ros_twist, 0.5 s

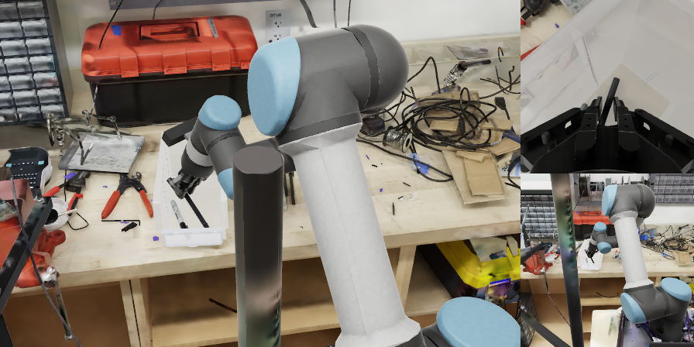R 638 363 26, 38 26 -89, 57 -82 0, 19. Camera -527 391 899, 80 -14 -58, -17 -99 0

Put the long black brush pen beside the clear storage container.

twist: {linear: {x: 0.000, y: -0.001, z: 0.006}, angular: {x: 0.00, y: -0.01, z: 0.00}}
gripper: {position: 0.000}
